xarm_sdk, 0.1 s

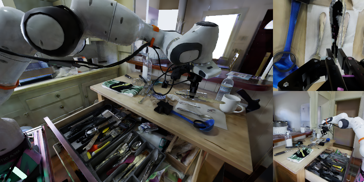R 759 -332 135, 35 6 -93, 87 35 35, 16. Camera 177 -527 415, 60 66 -45, 75 -66 3
arm.set_servo_cartesian([759.2, -332.5, 135.3, 159.4, 3.9, 110.6])
arm.set_gripper_position(159)

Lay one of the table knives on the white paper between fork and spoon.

arm.set_servo_cartesian([805.2, -337.3, 104.8, 156.2, 2.2, 106.4])
arm.set_gripper_position(0)
